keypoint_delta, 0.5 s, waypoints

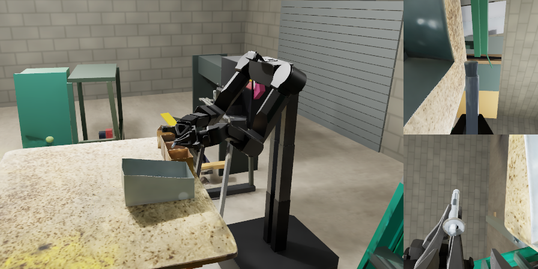R -98 586 1550, -13 6 -99, -6 100 7, 41. L -106 576 1479, -98 20 -1, -20 -98 1, 9. Camera 817, 0 34 94, 100 0 0

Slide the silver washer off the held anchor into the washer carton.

R497496455485481506492491498 L500500500502508500498491500
